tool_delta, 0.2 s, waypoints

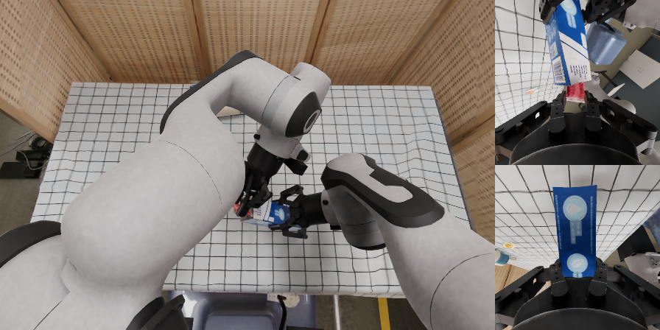R 79 732 139, -76 64 -1, 1 -1 -100, 50. L -13 624 145, -45 62 -64, 38 -52 -77, 34. Camera 857, 1 93 36, 100 -1 0

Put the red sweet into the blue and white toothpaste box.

R500499501500500500460 L491499496501497498466
